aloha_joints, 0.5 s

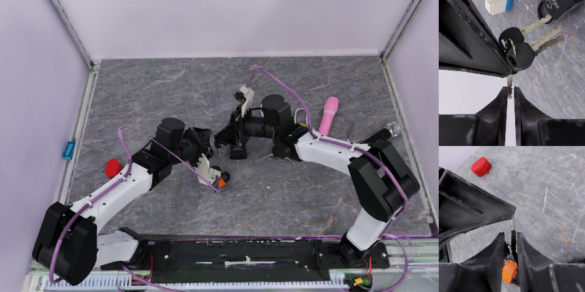R joints 37 99 58 22 -34 17, 317 61 162, 29 92 -27, 80 -39 -46, 14. L joints -29 71 40 -5 21 106, 318 94 159, 48 -69 -55, -30 46 -84, 6. Camera -160 37 979, 47 3 -88, 0 -100 -3
[-0.504, 1.239, 0.702, -0.087, 0.369, 1.852, 0.06, 0.638, 1.735, 1.016, 0.379, -0.596, 0.292, 0.16]

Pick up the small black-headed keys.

[-0.504, 1.239, 0.700, -0.088, 0.369, 1.853, 0.00, 0.637, 1.741, 1.017, 0.391, -0.597, 0.290, 0.15]
